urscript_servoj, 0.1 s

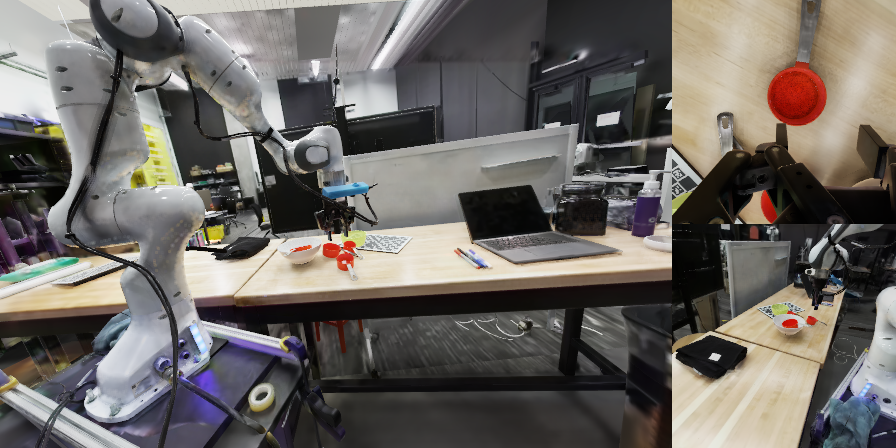R joints 33 -1 -66 -137 1 137 -77, 418 -262 121, 2 2 -100, -69 72 0, 56. Camera -278 -554 342, 90 38 -23, 36 -93 -13
servoj([0.5741, -0.0153, -1.1468, -2.3905, 0.0115, 2.3955, -1.3503])
rq_move(95)

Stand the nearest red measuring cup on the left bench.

servoj([0.5290, 0.1961, -1.1072, -2.3584, 0.2656, 2.4359, -1.3736])
rq_move(0)
